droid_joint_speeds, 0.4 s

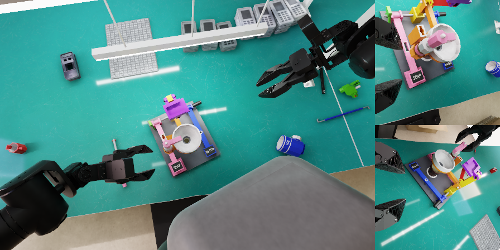R joints -59 -71 61 -98 -49 37 70, 414 -245 222, -8 73 -68, 89 -25 -37, 46. L joints 8 90 -24 -138 25 16 -31, 269 152 142, 9 -64 -76, -98 6 -17, 53. Camera 168 51 861, 27 -6 -96, -21 -98 0

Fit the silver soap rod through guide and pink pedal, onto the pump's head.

[0.00, 0.00, 0.00, 0.00, 0.00, 0.00, 0.00, 0.51, -0.87, -0.50, -0.88, 0.32, -0.76, -0.34, -0.86, 0.42]
